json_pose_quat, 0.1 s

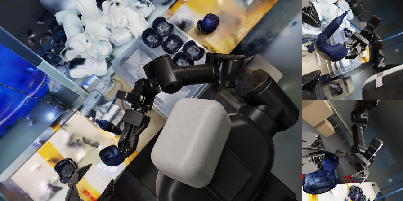R 200 150 300, -40 91 -8, 83 32 -46, 6. L 217 234 290, 17 -94 -30, -93 -5 -38, 92. Camera 161 48 1112, 12 -13 -98, -74 -68 0
{"right": {"position": [0.200, 0.150, 0.300], "rotation": [0.639, -0.539, -0.500, -0.225], "gripper": 0.006}, "left": {"position": [0.217, 0.234, 0.290], "rotation": [0.281, 0.502, -0.630, 0.522], "gripper": 0.092}}

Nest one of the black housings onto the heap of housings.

{"right": {"position": [0.194, 0.145, 0.297], "rotation": [0.581, -0.489, -0.606, -0.237], "gripper": 0.000}, "left": {"position": [0.221, 0.227, 0.298], "rotation": [0.279, 0.500, -0.681, 0.455]}}
